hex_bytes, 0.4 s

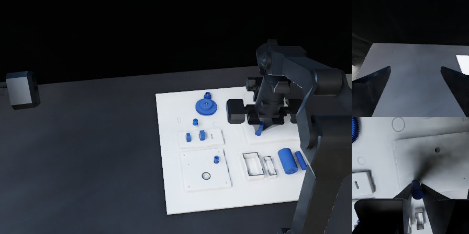R 213 655 517, 0 100 8, 100 0 0, 13. L -341 426 424, -12 65 75, 99 0 16, 86. Camera 701, -1 76 65, 100 1 0

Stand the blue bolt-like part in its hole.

6EE6BA6058197CE6B4E6C800800800800800800000
